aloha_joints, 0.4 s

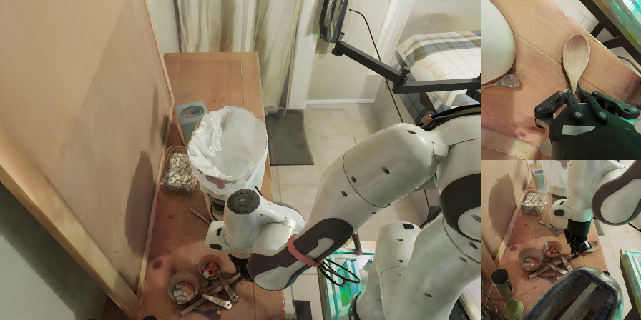R joints -7 -12 -11 -163 -5 151 -50, 347 -108 15, 1 0 -100, -59 80 0, 15. Camera 337 303 941, 2 -67 -74, -100 -3 0
[-0.128, -0.204, -0.199, -2.842, -0.079, 2.639, -0.875, 0.17]

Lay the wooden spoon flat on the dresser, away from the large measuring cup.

[-0.151, -0.236, -0.213, -2.865, -0.106, 2.624, -0.888, 0.01]
